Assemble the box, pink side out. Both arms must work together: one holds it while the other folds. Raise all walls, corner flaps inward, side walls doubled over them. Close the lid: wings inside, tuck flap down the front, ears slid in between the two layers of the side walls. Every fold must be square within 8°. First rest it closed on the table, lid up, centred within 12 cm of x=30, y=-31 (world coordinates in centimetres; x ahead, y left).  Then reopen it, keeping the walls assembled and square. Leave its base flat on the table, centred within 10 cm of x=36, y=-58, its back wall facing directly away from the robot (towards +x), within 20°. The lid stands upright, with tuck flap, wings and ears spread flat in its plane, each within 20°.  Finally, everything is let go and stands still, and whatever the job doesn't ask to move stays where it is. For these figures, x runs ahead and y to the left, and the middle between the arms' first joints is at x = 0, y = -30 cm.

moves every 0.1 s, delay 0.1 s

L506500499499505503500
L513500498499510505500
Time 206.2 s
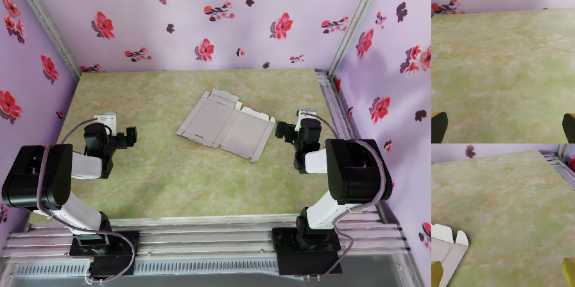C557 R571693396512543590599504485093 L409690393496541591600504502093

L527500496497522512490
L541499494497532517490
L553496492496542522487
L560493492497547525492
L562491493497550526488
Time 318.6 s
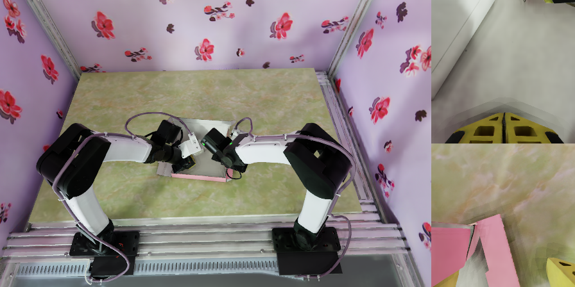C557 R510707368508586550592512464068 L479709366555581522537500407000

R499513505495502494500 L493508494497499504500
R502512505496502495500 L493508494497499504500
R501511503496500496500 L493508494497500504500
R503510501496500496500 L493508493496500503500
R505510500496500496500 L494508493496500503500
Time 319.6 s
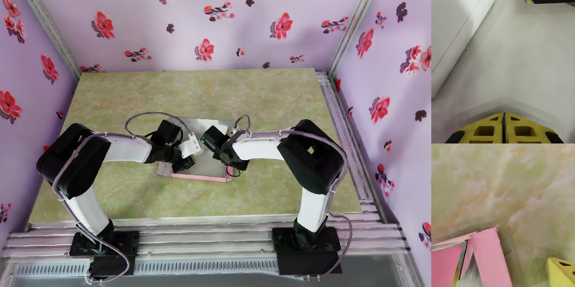C557 R514710369514587547592505462068 L479709366555581522537500407000

R503500498 L494508493496500503500
L494508493496500503500
L493508494497500503500
R498502498 L493508494497499504500
R498502498 L493508494497499504500
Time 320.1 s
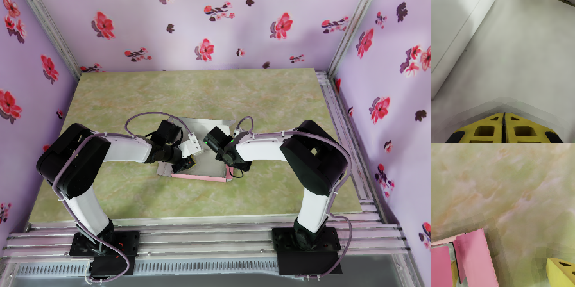C557 R515709369514587547592506462068 L479709366555581522537500407000

R498502498 L493508494497500504500
R498501498 L493508493496500503500
R498501499 L494508493496500503500
R499501499 L493508493496500503500
L493508494497500504500
L493508494497499504500
L493508494497499504500
L493508494496500503500
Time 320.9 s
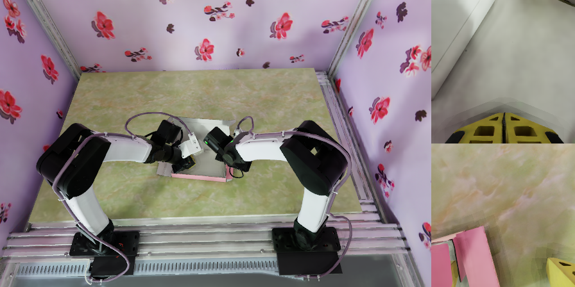C557 R515710368513588546592506462068 L479709366555581522537500407000

L494508494496500503500
R498500501 L493508493496500503500
R497499502 L493508494497499504500
R495499505 L493508494497499504500
R493498509 L493508494497499504500
R494498512 L494508493496500503500
R495499514 L493508493496500503500
R498503510 L493508494496500503500
R498505507498500498500 L493508494497500504500
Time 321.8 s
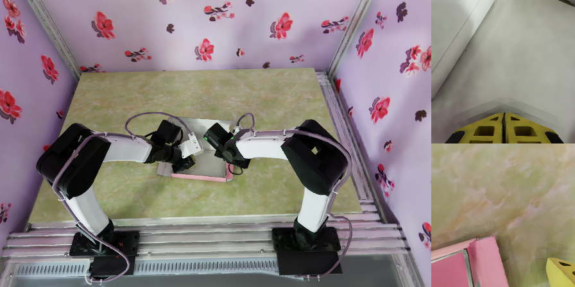C557 R514707372512587548592509462068 L479709366555581522537500407000

R496506501498499498500 L493508494497499504500
R495506497498500497500 L493508494497499504500
R493506489498499497493 L493508494497500503500
R492506482498498497493 L493508494496500503500
R492506477499495495490 L493508493496500503500
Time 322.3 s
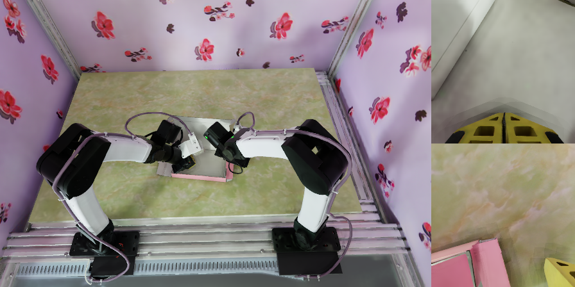C557 R513707371511587548592509463063 L479709366555581522537500407000

R495505474499492493493 L493508494497500503500
R499503475500488491488 L493508494497499504500
R500498480503485490491 L493508494497499504500
R501496485504485490490 L493508494497500504500
R500497490505487491494 L493508493496500503500
